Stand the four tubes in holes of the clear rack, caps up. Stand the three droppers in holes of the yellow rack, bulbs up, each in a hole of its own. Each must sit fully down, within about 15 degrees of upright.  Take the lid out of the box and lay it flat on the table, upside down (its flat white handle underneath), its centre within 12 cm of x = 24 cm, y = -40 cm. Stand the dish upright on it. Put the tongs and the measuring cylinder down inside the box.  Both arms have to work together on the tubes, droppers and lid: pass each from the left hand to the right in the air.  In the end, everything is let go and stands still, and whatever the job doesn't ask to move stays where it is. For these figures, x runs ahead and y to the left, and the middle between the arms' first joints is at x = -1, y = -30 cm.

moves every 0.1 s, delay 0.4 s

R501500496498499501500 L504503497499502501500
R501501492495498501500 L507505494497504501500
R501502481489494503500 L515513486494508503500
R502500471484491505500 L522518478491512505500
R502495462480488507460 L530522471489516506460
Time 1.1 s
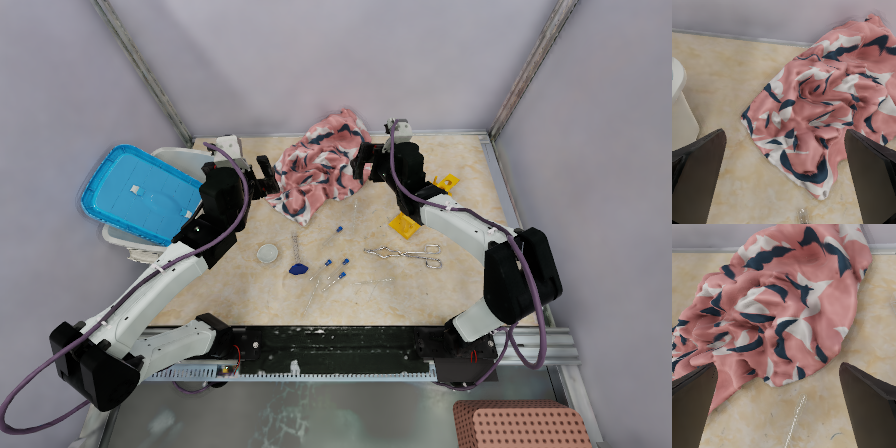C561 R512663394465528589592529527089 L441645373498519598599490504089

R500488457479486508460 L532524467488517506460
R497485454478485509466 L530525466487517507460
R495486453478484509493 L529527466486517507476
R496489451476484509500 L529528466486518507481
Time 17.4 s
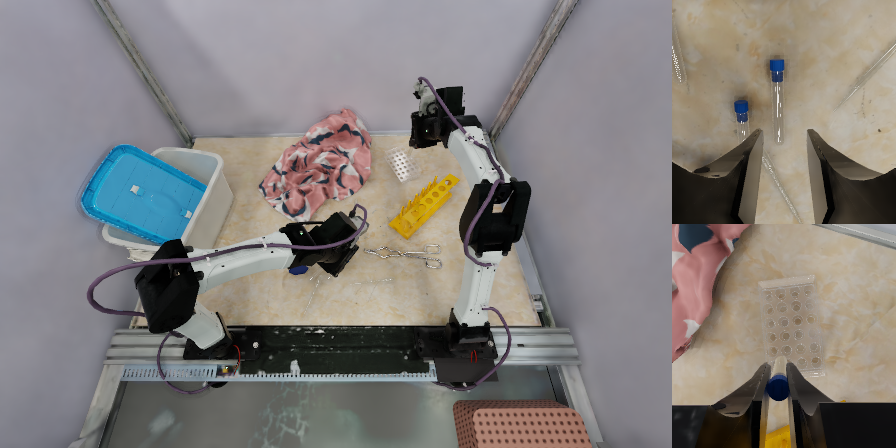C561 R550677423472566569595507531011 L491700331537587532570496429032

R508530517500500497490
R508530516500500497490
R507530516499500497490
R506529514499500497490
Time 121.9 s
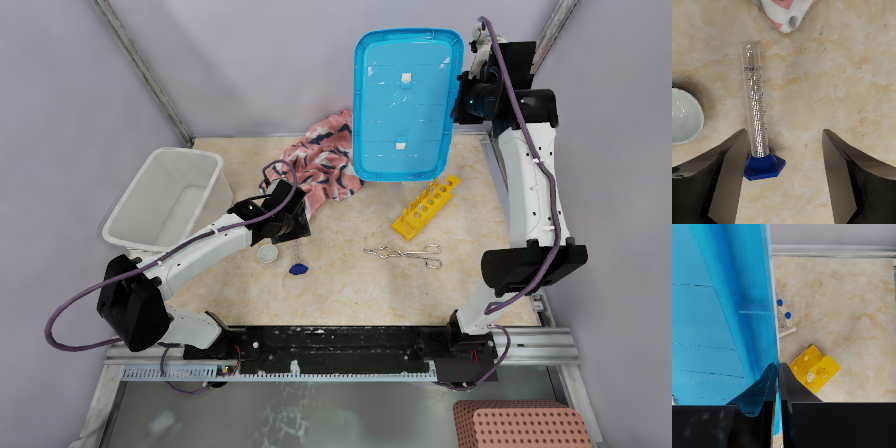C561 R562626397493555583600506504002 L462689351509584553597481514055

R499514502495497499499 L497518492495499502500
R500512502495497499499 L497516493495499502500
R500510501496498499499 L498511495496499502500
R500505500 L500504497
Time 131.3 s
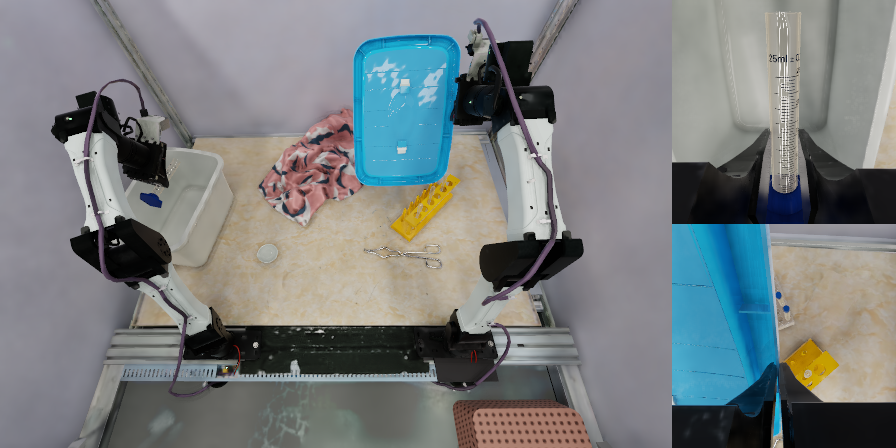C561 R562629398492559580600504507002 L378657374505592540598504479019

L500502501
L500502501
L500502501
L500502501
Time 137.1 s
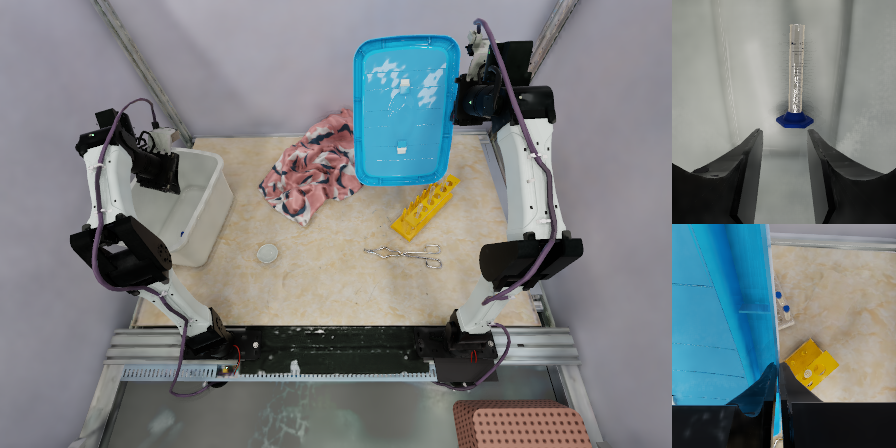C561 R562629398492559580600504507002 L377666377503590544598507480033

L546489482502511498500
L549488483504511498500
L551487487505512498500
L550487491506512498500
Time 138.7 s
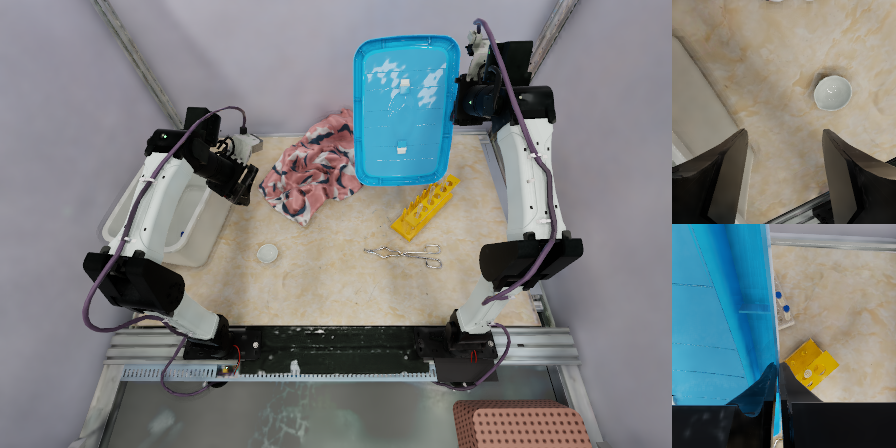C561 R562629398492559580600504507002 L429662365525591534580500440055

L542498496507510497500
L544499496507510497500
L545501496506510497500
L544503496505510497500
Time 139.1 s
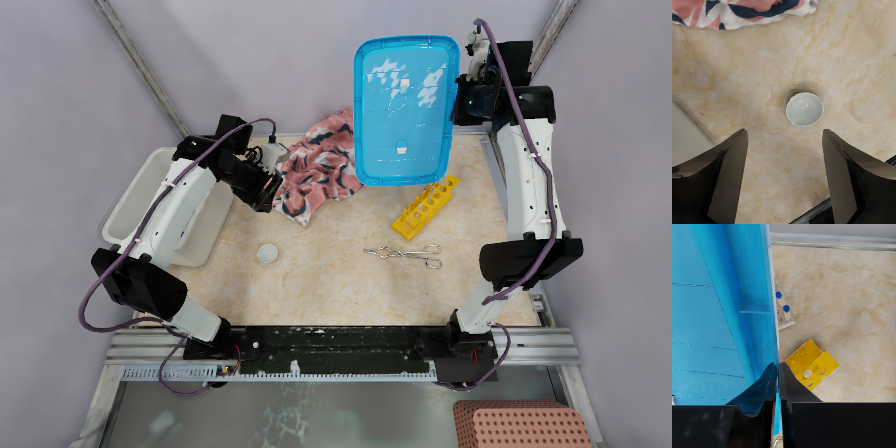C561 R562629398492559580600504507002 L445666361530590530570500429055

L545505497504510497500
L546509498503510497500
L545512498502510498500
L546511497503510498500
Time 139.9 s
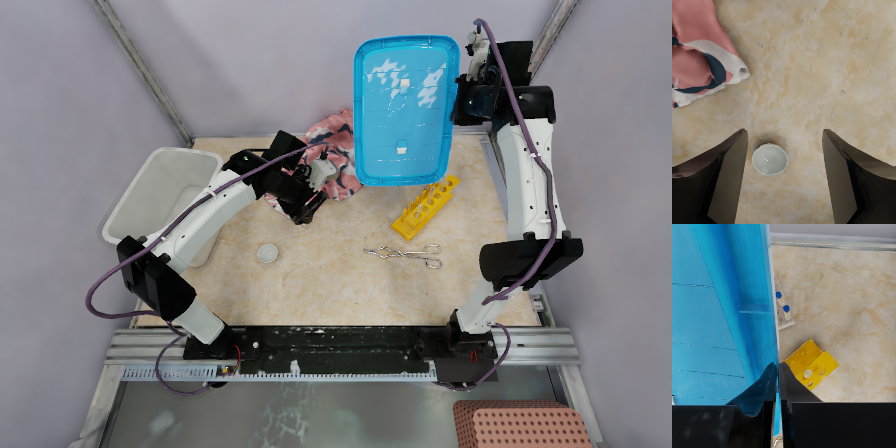C561 R562629398492559580600504507002 L471670356540588526553501415055

L551498501505511494500
L553495501506512494500
L554495501506513494500
L554496500505513494500
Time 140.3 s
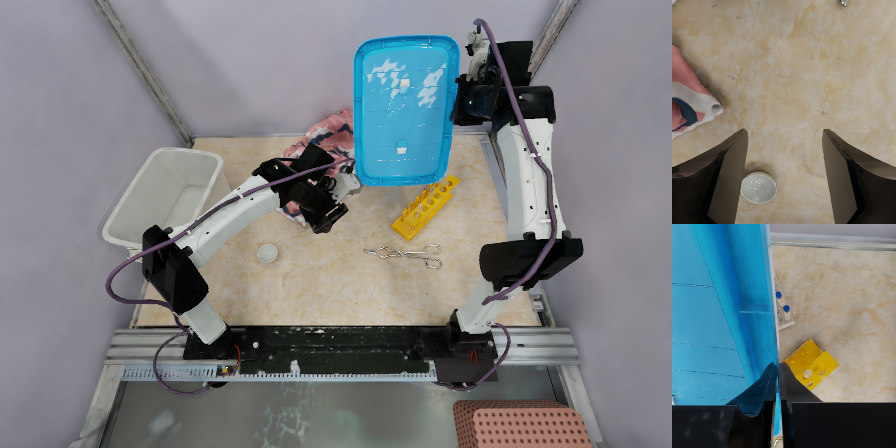C561 R562629398492559580600504507002 L485677352542589519541501409055

L554498498505514494500
L553498498505514494500
L553497497504515493500
L554497496504515493500
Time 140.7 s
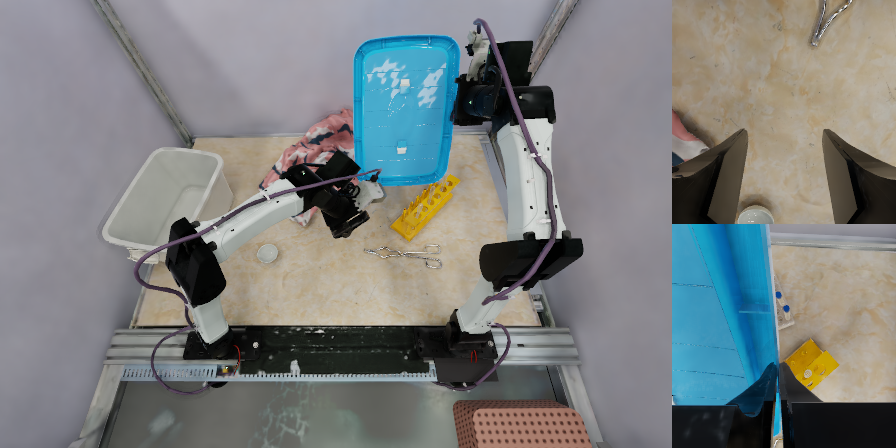C561 R562629398492559580600504507002 L497680351545588517533501405055

L555497495504516493500
L554497494504516494500
L554498492503516494500
L552499491502516494500
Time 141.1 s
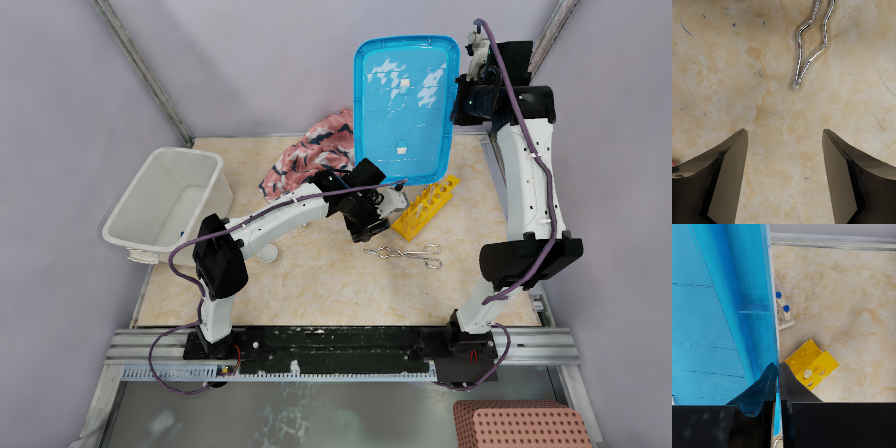C561 R562629398492559580600504507002 L512685349548587512521503402055

L547500489501516496500
L532498490501513497500
L525501490500511498500
L518502490500510498500
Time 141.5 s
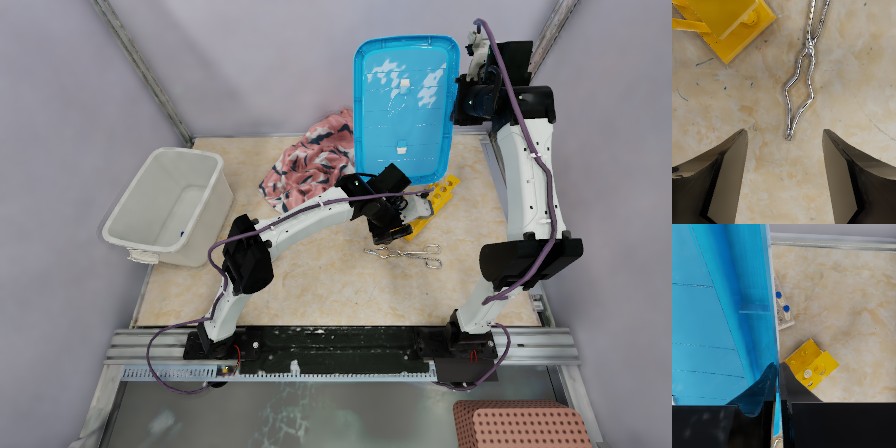C561 R562629398492559580600504507002 L526687348551585509511505401055

L520502493500509497500
L520503493501509497500
L516500493500508497500
L512499493500507497500
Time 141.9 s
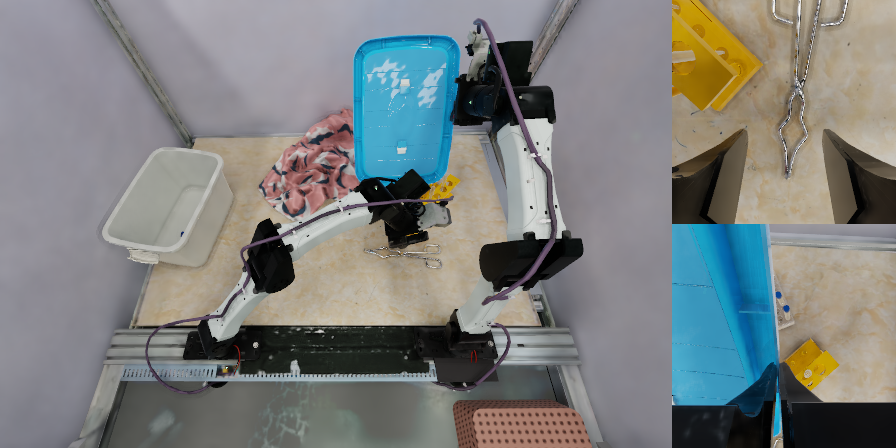C561 R562629398492559580600504507002 L538691346553584505500506400055

L509497494500506497500
L508497496501505496500
L508500496501505496500
L509503496500505496500
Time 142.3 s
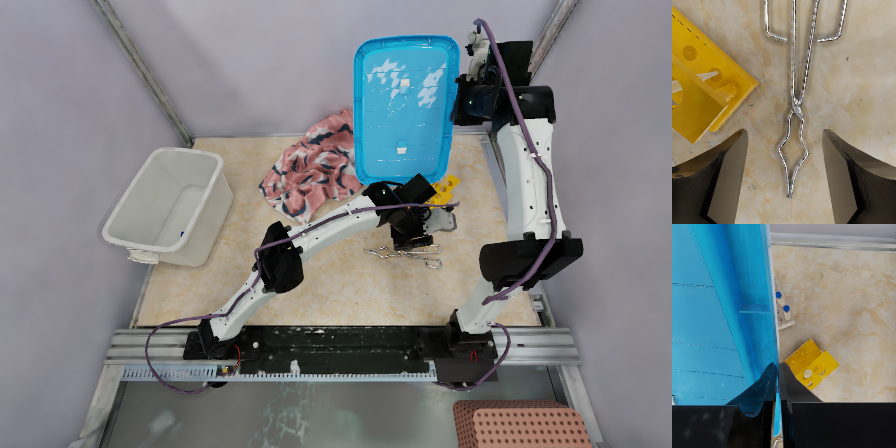C561 R562629398492559580600504507002 L542695346553585503496506400055

L508500495500505496500
L510494496501505495500
L509495496501505496500
L508494496501505496500
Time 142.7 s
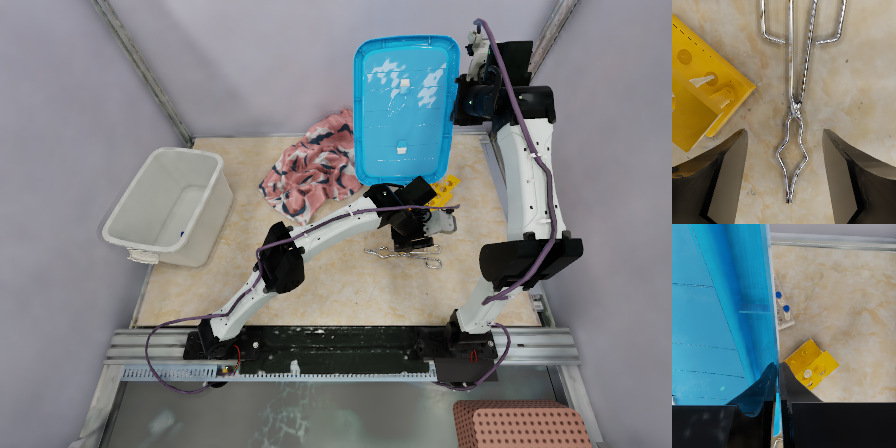C561 R562629398492559580600504507002 L542697346553585502495505400055

L507494496501505496500
L507494496500505497500
L506494495500504497500
L507492495500504497500
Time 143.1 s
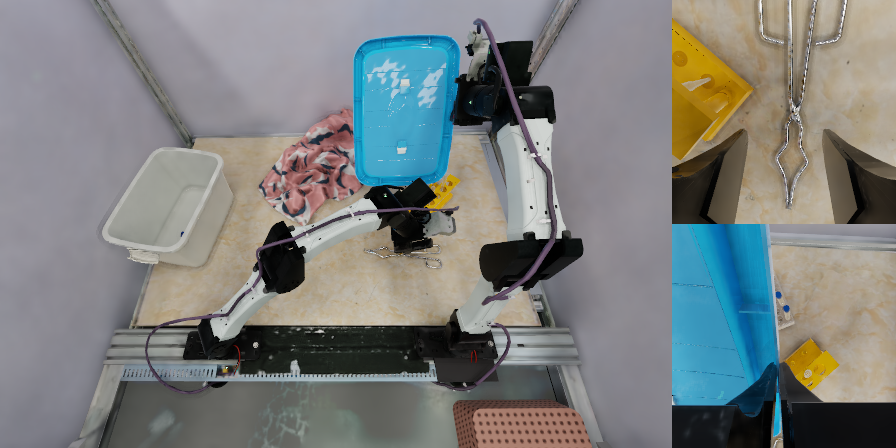C561 R562629398492559580600504507002 L542698346553585502495505400055

L507492496500504497500
L506492496500504497500
L505492497501503497500
L503494499
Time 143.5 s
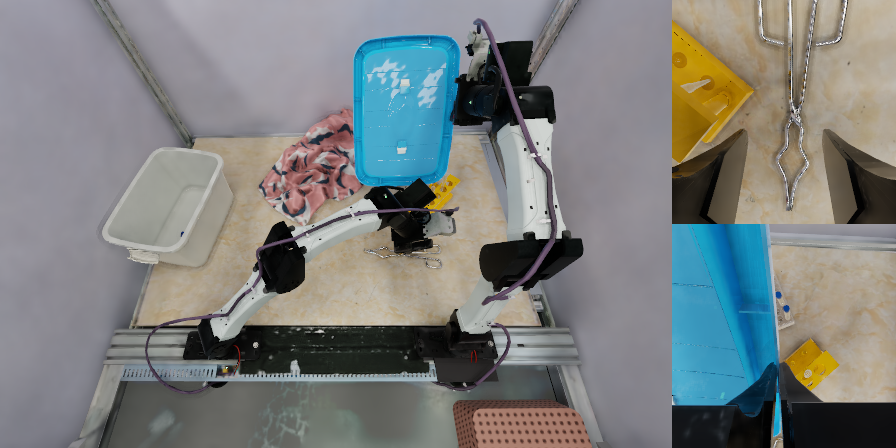C561 R562629398492559580600504507002 L543699346553584502495506400055

L502495500
L502496501
L501496502
L501496502
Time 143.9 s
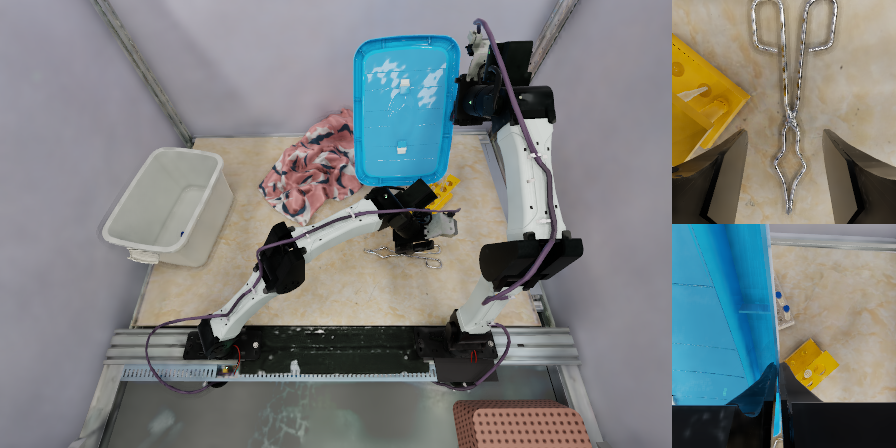C561 R562629398492559580600504507002 L544698344555584500492505400055

L501496502
L500496501
L500497501
L500497501
L499497501
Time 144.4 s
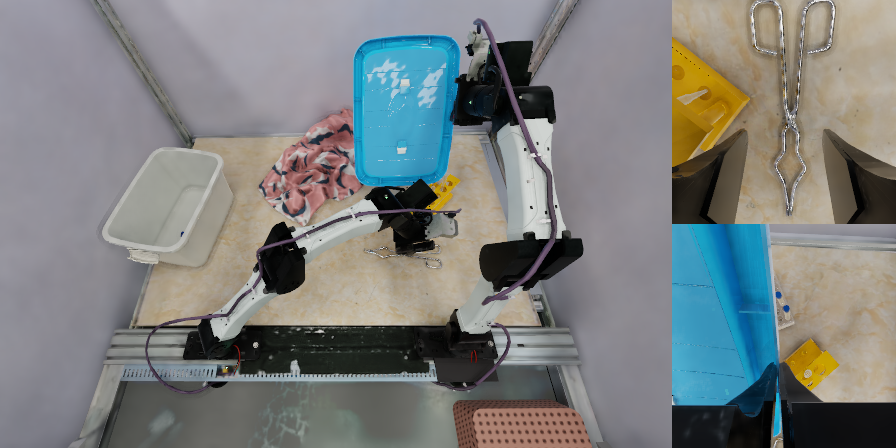C561 R562629398492559580600504507002 L544698344555583500491506401055

L499497501
L499497500
L499497500
L499497501
L499497501
L499498501
L499498500
L499502500499500501500
L498507500
L496521501498500504500
L493534503496500506500
L492544502495500508500
L491555501494500510500
L491559499494500511500
L490557499494501511500
L491547500495500509500
L491538501496500507500
L492533500496500506500
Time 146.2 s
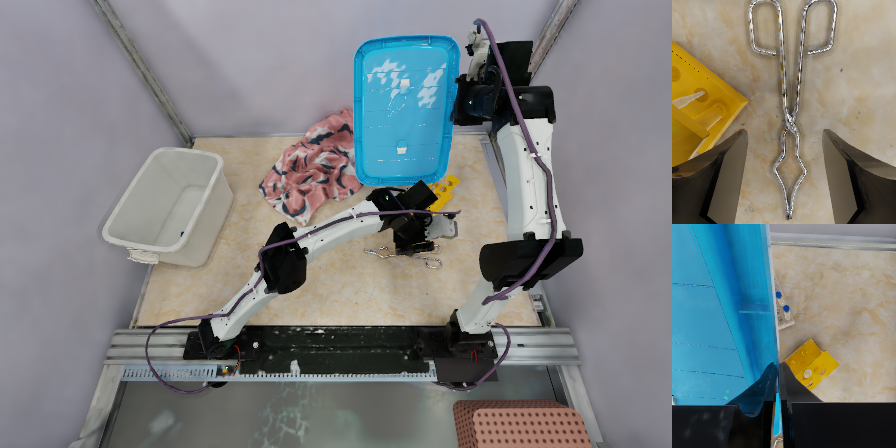C561 R562629398492559580600504507002 L544701344554584499491505401055

L492533500496500506500
L492533500496500506500
L492533500496500506500
L492532500496500506500
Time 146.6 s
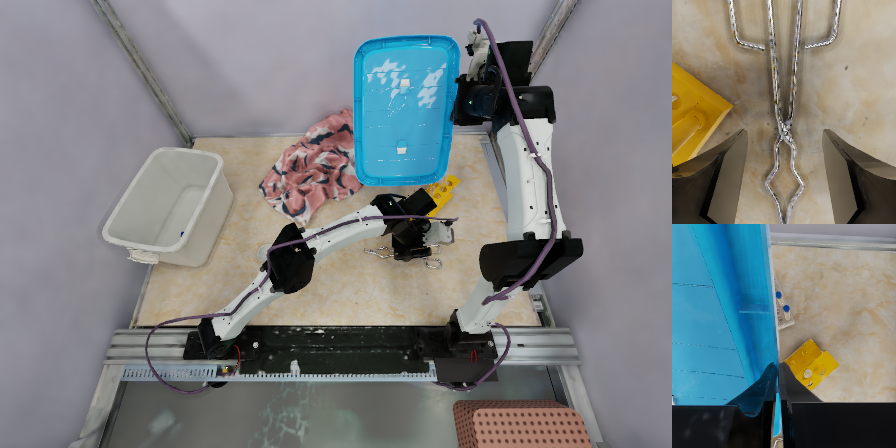C561 R562629398492559580600504507002 L543709344550587497491502400055

L492531500496500506500
L493528499497501505500
L495518500498501504500
L500500500500500500500
L500500500
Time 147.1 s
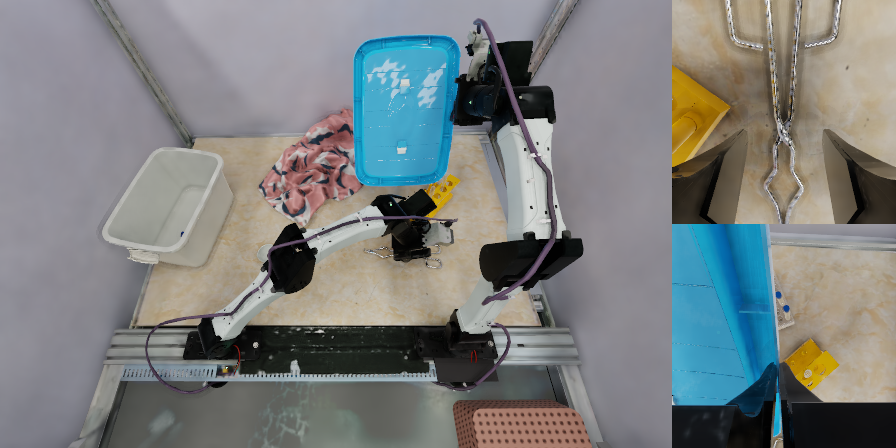C561 R562629398492559580600504507002 L543711343549587496490501400055

hold
hold
L499503500
L498505500499500501500
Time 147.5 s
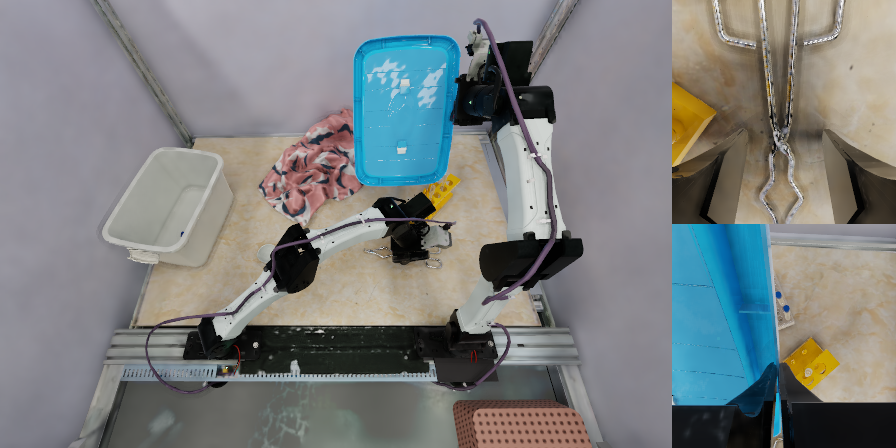C561 R562629398492559580600504507002 L542714343547588495490499400055

L497509501
L496513500499500503500
L496513500499500503460
L496513500499500503460
L495513500499500503460
L494514501499500503481
L494513501499500503487
L494512502500499504494
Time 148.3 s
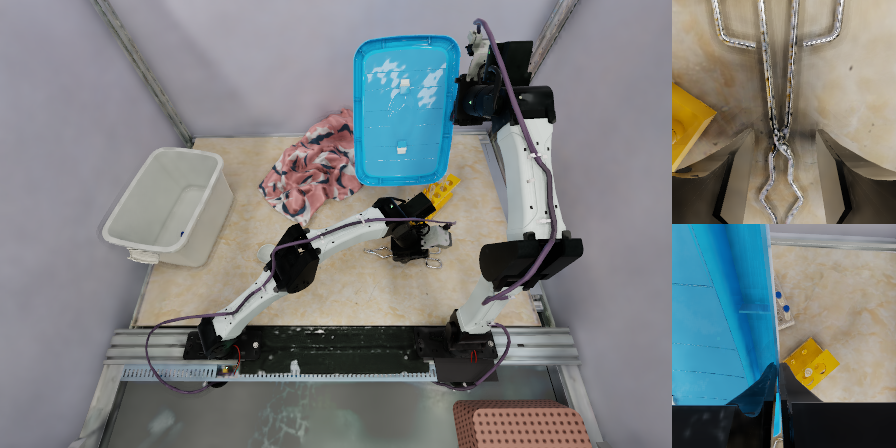C561 R562629398492559580600504507002 L543714343547588494490499401032

L494507502500499503494
L493502502500499503494
L488490503500497503494
L483479504500495503494
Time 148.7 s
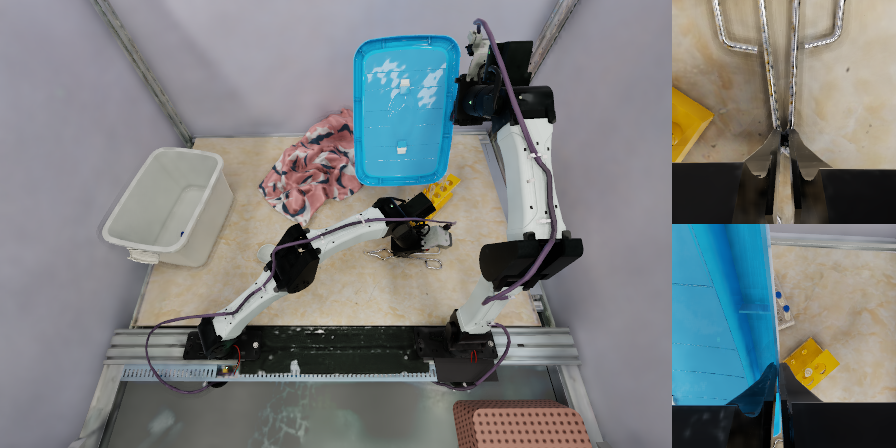C561 R562629398492559580600504507002 L543714343548588493490498401006

L474467507500492503494
L466455509501489503494
L462447510501488503494
L461437511502486500494
L465429509503486497494
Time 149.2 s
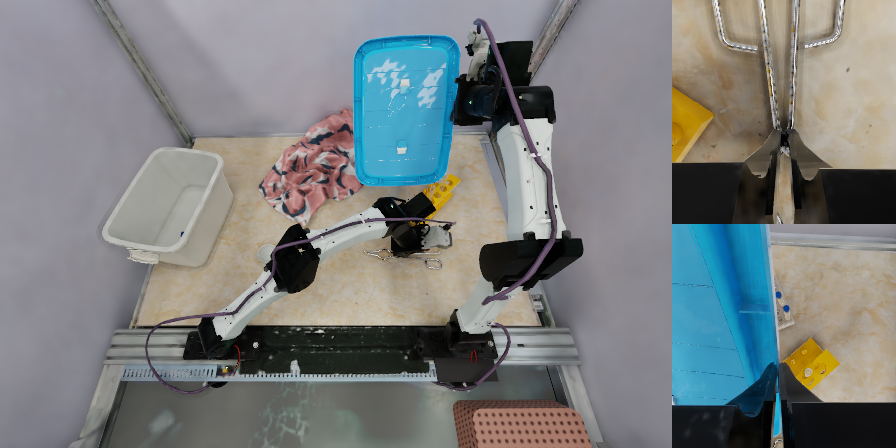C561 R562629398492559580600504507002 L543714343548588493489498401006

L471427506504487494494
L472425507505487492494
L470428509505487492494
L464435509505486493494
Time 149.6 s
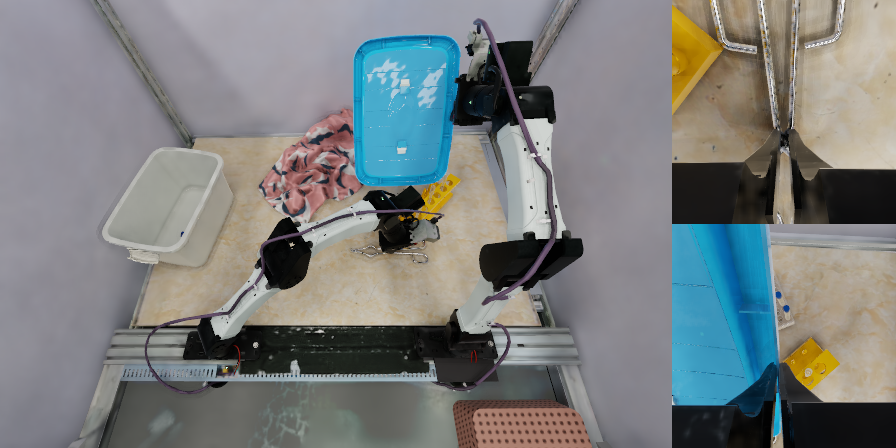C561 R562629398492559580600504507002 L533712346541591495497496400006

L462439511505486493494
L459442510505486493494
L461443510506486492494
L461444509506486492494
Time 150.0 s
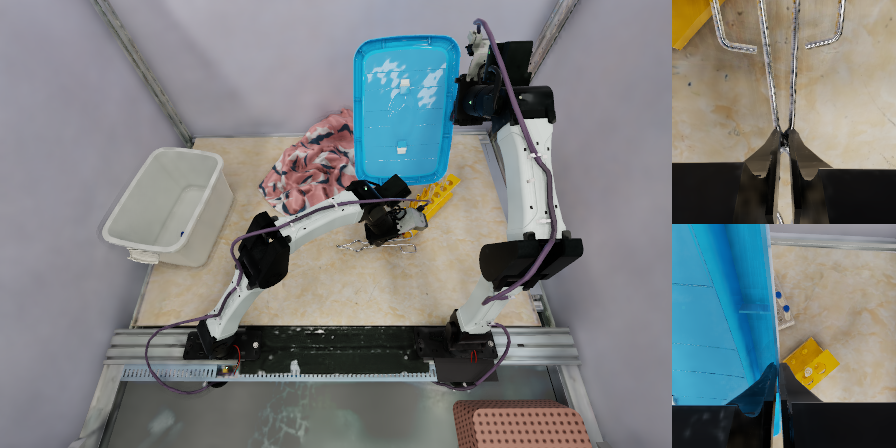C561 R562629398492559580600504507002 L522702347540592500507497400006

L462445509507487492494
R500501500 L462446510507487492494
R499502500500499500499 L461447509507487492494
R494505498498496499499 L460449508506487492494
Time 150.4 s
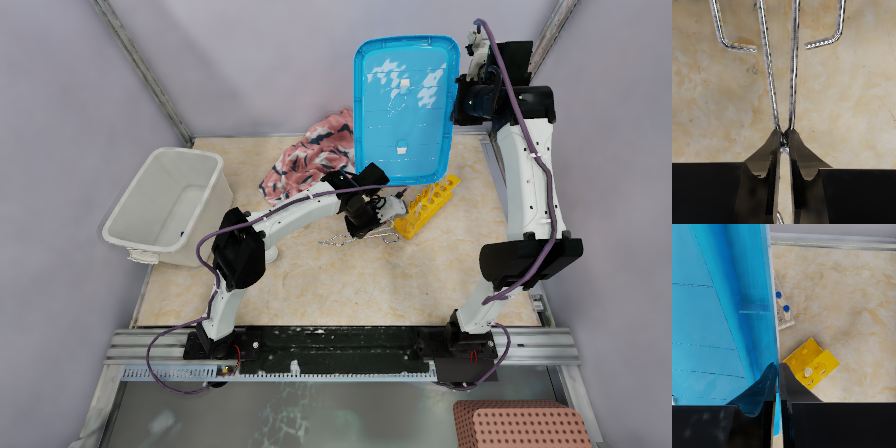C561 R562630398492559580600504507002 L507694351538592505521497402006

R489508497497493498499 L458450507506487493494
R483514494496487497499 L458451505506487494494
R477521491493482495499 L457453504505487495494
R470530488490476494499 L456454502505488495494
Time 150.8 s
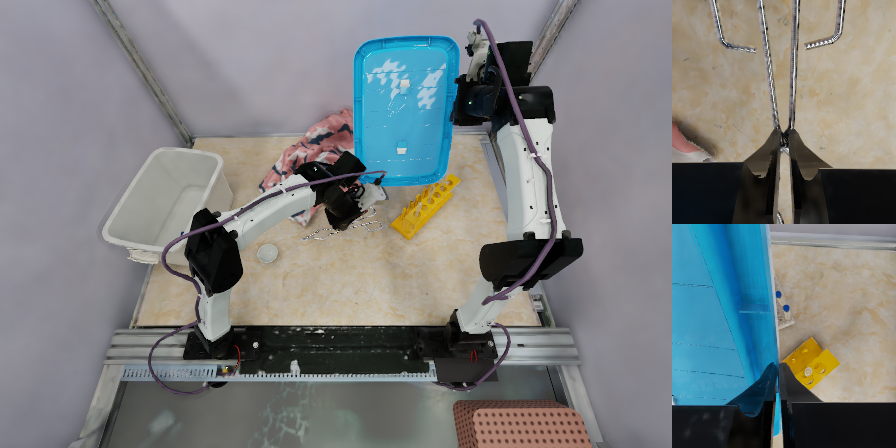C561 R562630398492559580600504507002 L495687355538592512532499405006

R465532485489472493499 L455456501505488495494
R464536484488470493499 L455457500505488496494
R464541483486469493499 L456457499505488496494
R464544481485469493499 L457457500505489496494
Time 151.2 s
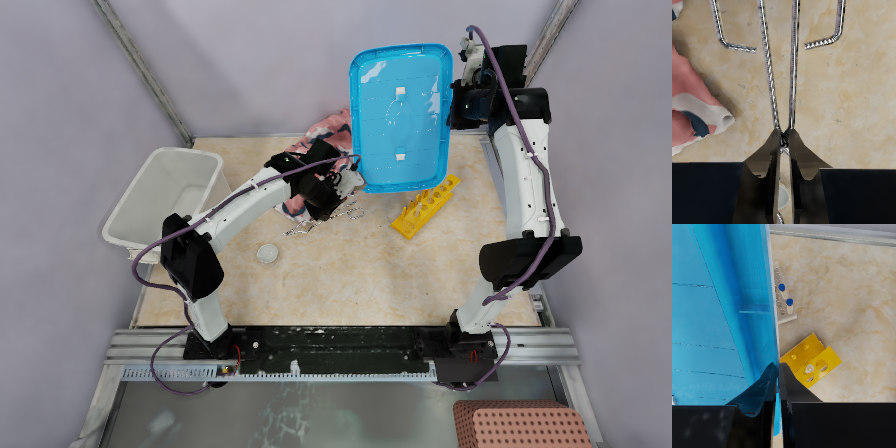C561 R561633397489562578599503511002 L484681358538591518541500409006

R464543480485469493499 L456457500506489496494
R464542478485469493499 L456456500506489496494
R464541476485468493499 L457454500507490495494
R465540475485468494499 L459453500508491495494
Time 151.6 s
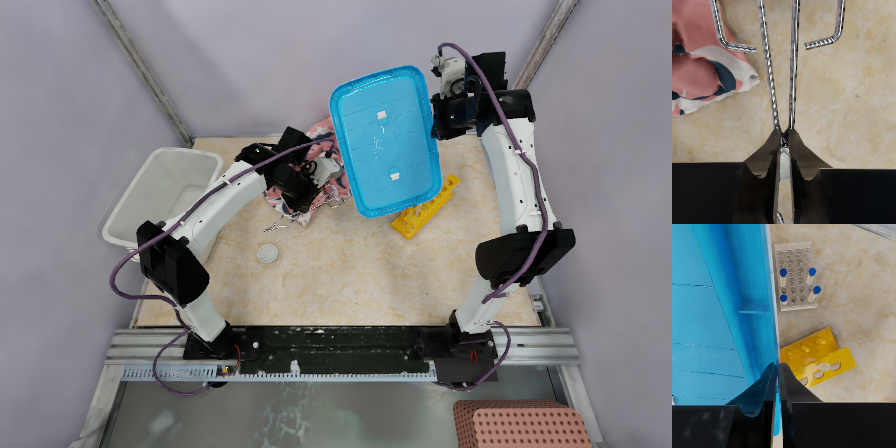C561 R551641394475570567593498537002 L469674362536591523553501415006

R466538475485468494499 L460451501509492495494
R466535474486469494499 L461452502509492495494
R467531474486470495499 L462454501509493495494
R470530472487473494499 L461459501509493495494
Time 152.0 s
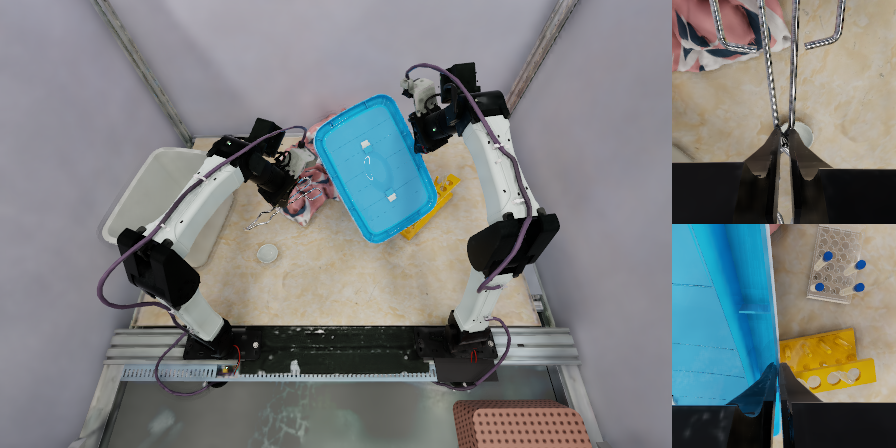C561 R542653392466579551581497559002 L455671364531591527564501423006

R473531470486475494499 L461462500510493495494
R478535468486481492499 L461465500510493495494
R480542468485486490499 L462465501511493495494
R484550468484490487499 L462466502511493496494
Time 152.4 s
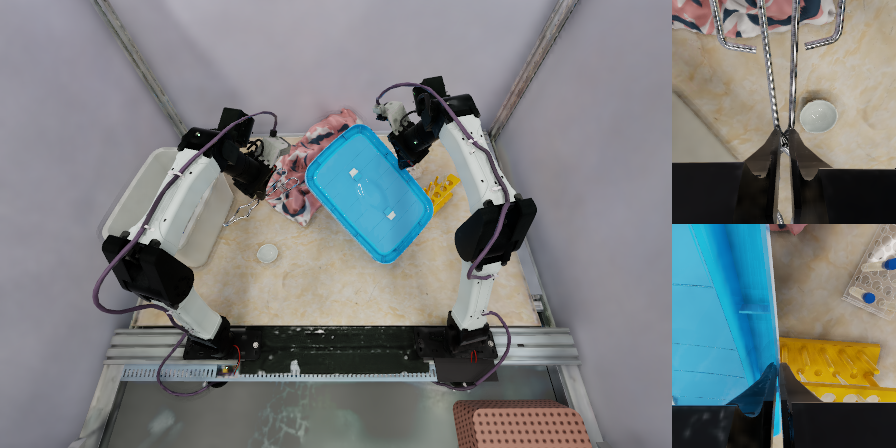C561 R533665388462587532563500577002 L441666368527591531573502431006

R487557466483494485499 L463467502511493496494
R489560466482496484499 L464467504511493497494
R490563464481498484499 L464468505511493497494
R492563462480500483499 L465470506511494497494
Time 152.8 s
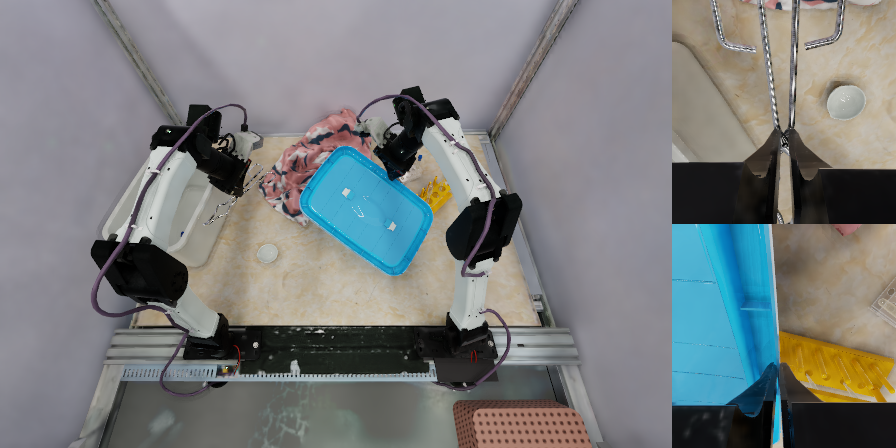C561 R527671383464591521551501586002 L426665370524591534580501440006

R493562460480501483499 L464474507510494497494
R495555462482502484499 L464478508508493498494
R497546466484502485499 L464479509507493498494
R502532472488502487499 L465478510508493498494
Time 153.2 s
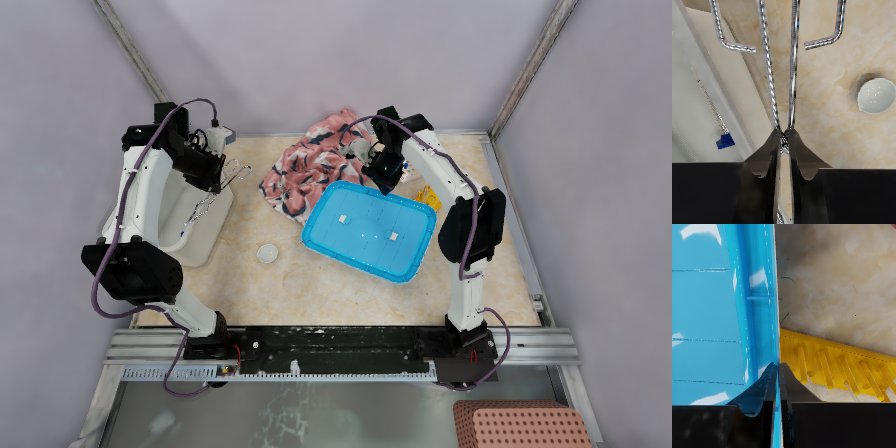C561 R523683378476596513547500588002 L411663372520590539586503450006

R503534472487501488499 L465477509508493498494
R503534473487500489499 L464477509508493498494
R504534473486500490499 L464477509508493499494
R504534473486500490499 L468477509508494499494
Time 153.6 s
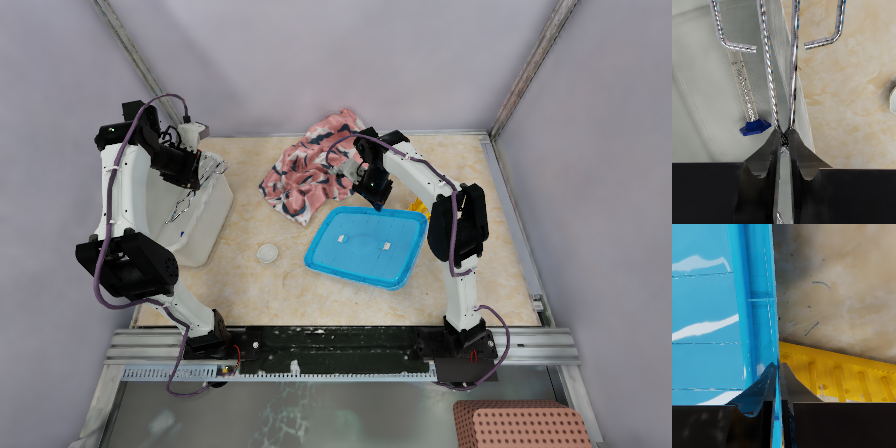C561 R520693372485599505548503588003 L397662375516589543591503459006

R504534473486500490498 L473477507508495499494
R504534473486500491498 L480476506508496499494
R505534474486499491498 L486476505508497499494
R505534474485499491498 L491476504508498499494
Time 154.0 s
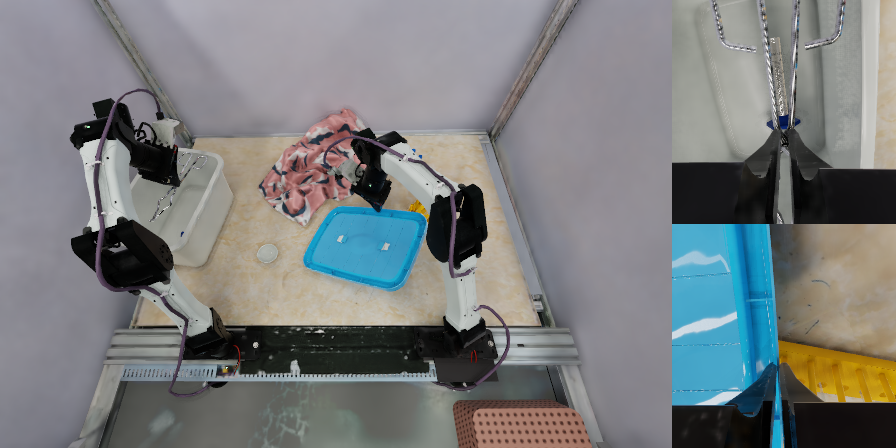C561 R519693372488599506549501587003 L384662378512589545595503468006

R505534474485499491498 L494476504508499500494
R505534474485499491498 L496476503507499500494
R505534474486499491498 L497475503507499500494
R505534474485499491498 L499476503507500500494
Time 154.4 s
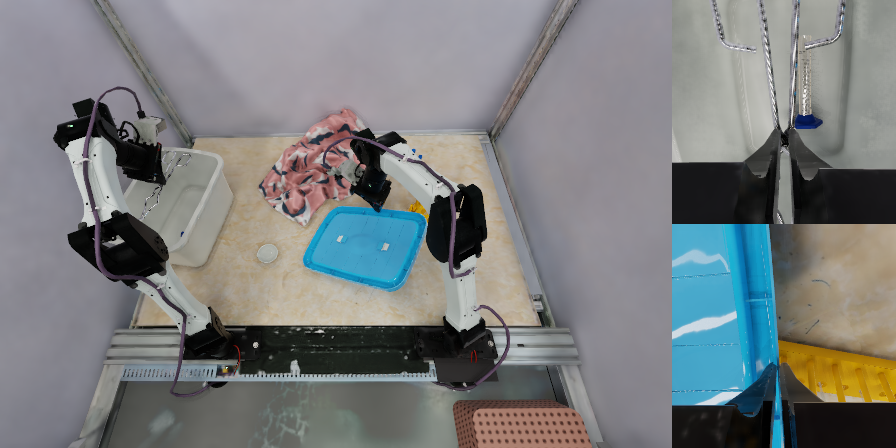C561 R519694372488599506549500587003 L373663380508588546597503476006

R505534474485499491498 L499476502507500500494
R505534474486499491498 L499476502507499500494
R505534474486499491498 L500476502508500500494
R505534474485499491498 L502476502508500500494
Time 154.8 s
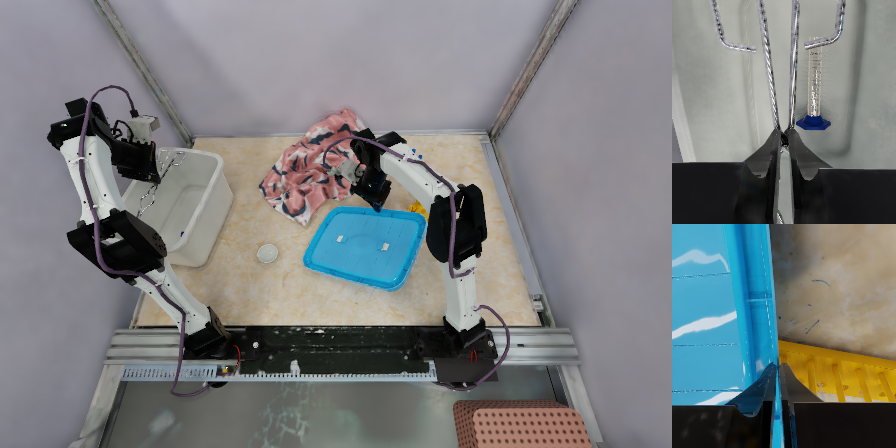C561 R519694372488599506549500587003 L369663381507588547598503478006

R505534474485499491498 L504476501507501500494
R505534474485499491498 L506476502507501500494
R505534474485499491498 L507476502507501500494
R505534474485499491498 L507476501508501500494
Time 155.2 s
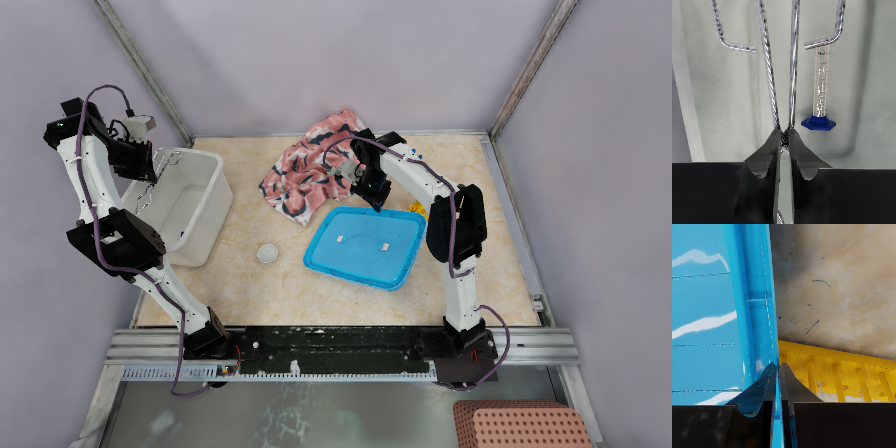C561 R519694372488599506549500587003 L367663381506588547598503480006

R505534474486499491498 L507476501508501500494
R505534474485499491498 L507477501507501500494
R505534474485499491498 L505477500507501501494
R505534474485499491498 L504479499506500502494
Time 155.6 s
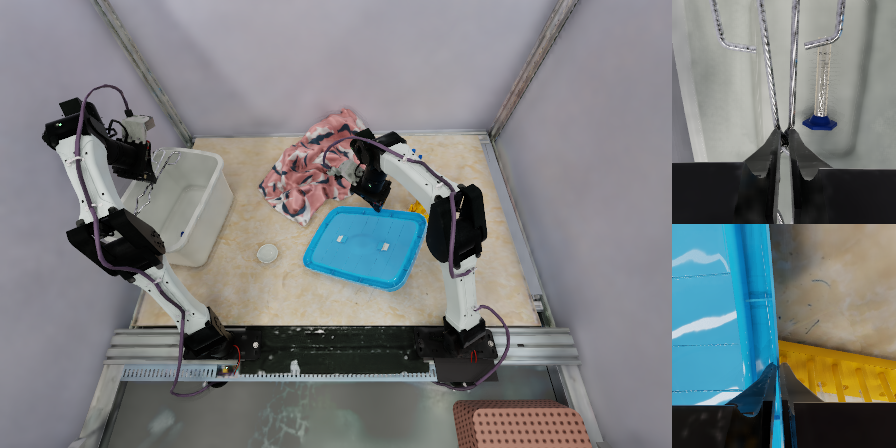C561 R519694372488599506549500587003 L366663381506588547598503481006

R505534474485499491498 L503483498504500501494
R505534474485499491498 L501491499
R505534474485499491498 L500500501
R505534474485499491498 L499507500
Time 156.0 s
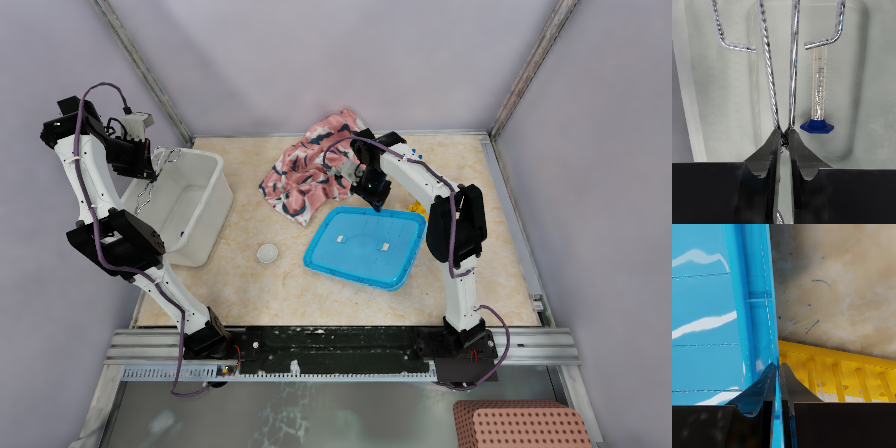C561 R519694372488599506549500587003 L367661382508587549598502480006

R505534474485499491498 L499509499
R505534474485499491498 L499508499
R505534474485499491498 L499508500
R505534474485499491498 L499508500
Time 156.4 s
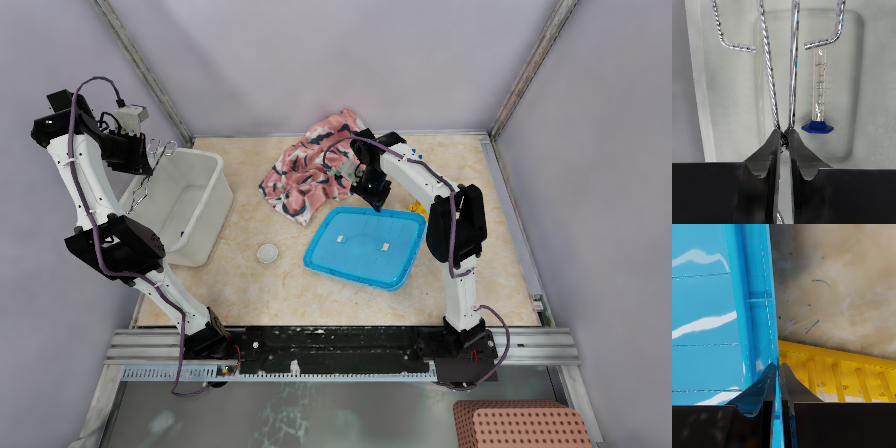C561 R519694372488599506549500587003 L368655382507584554598506479006

R505534474485499491498 L499508500
R505534474485499491498 L499508500
R505534474485499491498 L499507501
R505534474485499491498 L499507501
R500500500500500500498 L500500500500500500494
L500500500
L500497499
R500502499 L500497499
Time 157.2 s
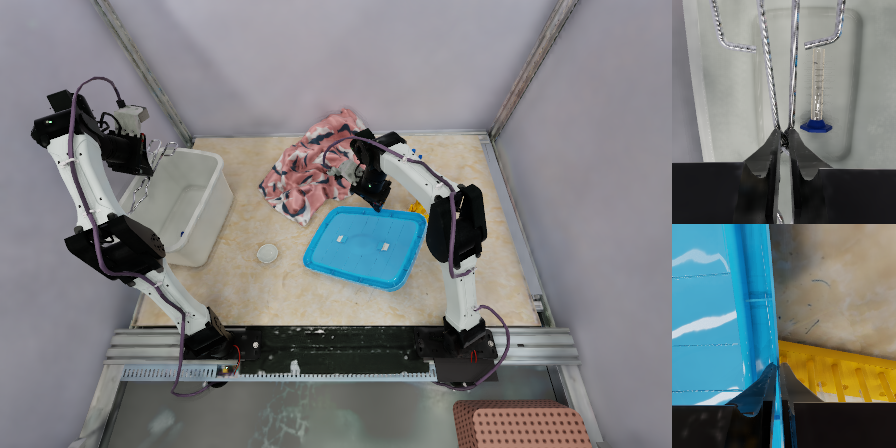C561 R519694372488599506549500587003 L368655381507584553598505479006

R500502499 L500495500
R500502499 L500494500
R500502499 L500494500
R500502499 L500494501
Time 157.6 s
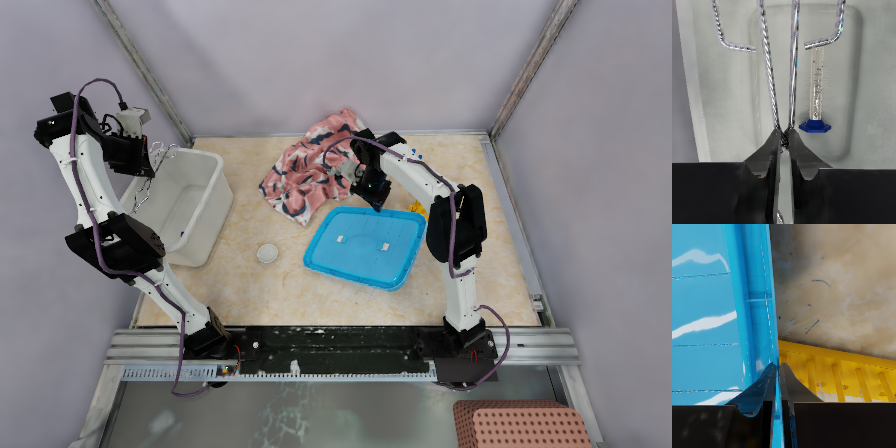C561 R519694372488599506549500587003 L368657381508585552598504479006

L500493501
R500502499 L500493501
R500502499 L500493500
R500502499 L500494500
R500502499 L501494499
